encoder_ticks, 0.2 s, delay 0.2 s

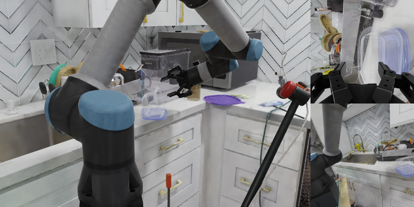R joints -235 -52 85 -76 -37 -58, 585 -261 130, 40 82 -42, -12 -41 -90, 60. Camera -628 5 410, 95 -17 -27, -17 -98 0
-626,1452,3016,1183,1622,1393,60

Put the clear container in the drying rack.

-599,1440,3072,1100,1652,1436,44
